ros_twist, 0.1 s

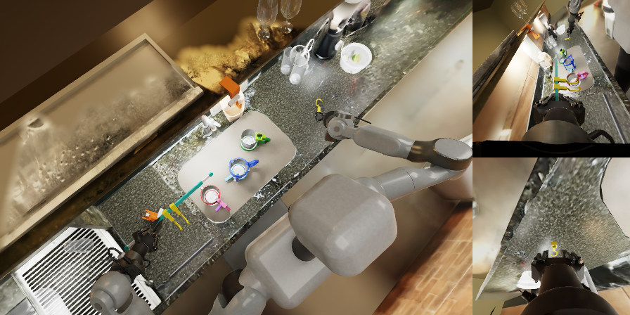R 337 -566 61, 42 -42 -81, 71 70 0, 43. L 350 309 290, 43 -62 -66, -86 -7 -50, 12. Camera 132 133 1272, 23 -18 -96, -62 -79 0

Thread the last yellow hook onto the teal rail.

right_twist: {linear: {x: 0.005, y: -0.002, z: -0.021}, angular: {x: 0.00, y: 0.00, z: 0.00}}
right_gripper: {position: 0.044}
left_twist: {linear: {x: 0.000, y: 0.000, z: 0.000}, angular: {x: 0.00, y: 0.00, z: 0.00}}
left_gripper: {position: 0.000}
